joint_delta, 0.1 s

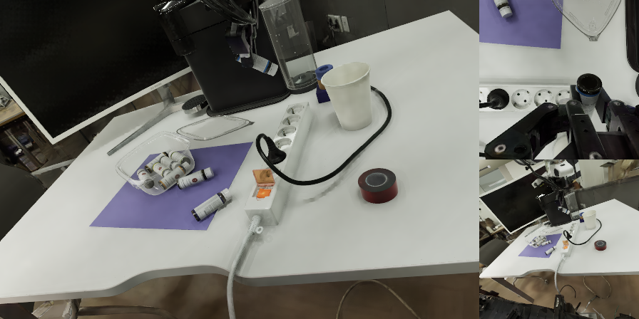R joints -44 27 19 -108 18 137 54, 614 -234 201, 24 27 -93, 97 -11 21, 22. Camera 35 -421 374, 76 39 -52, 21 -90 -38

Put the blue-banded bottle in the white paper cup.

R494567471618507415572478
